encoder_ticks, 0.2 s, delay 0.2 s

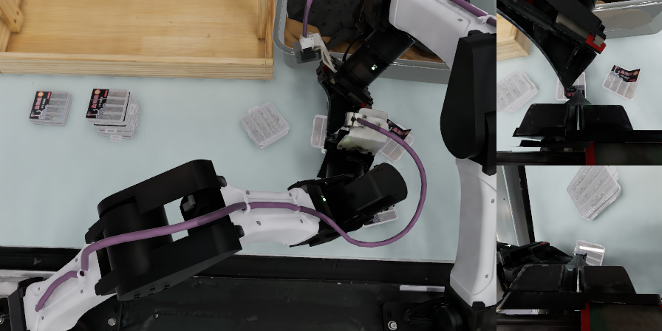R joints 12 136 107 -82 -42 -74, 337 -140 45, -40 60 -69, 86 -2 -52, 0. L joints -70 137 85 17 -55 -27, 309 -158 28, 93 -15 -32, -18 -98 -5, 0. Camera 0 -1 708, 36 1 -93, 1 -100 -1
2186,3599,3269,1113,1567,1207,0,1249,3602,3012,2236,1419,1742,0

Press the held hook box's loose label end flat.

2217,3631,3272,1174,1564,1244,0,1248,3623,2996,2228,1440,1743,0
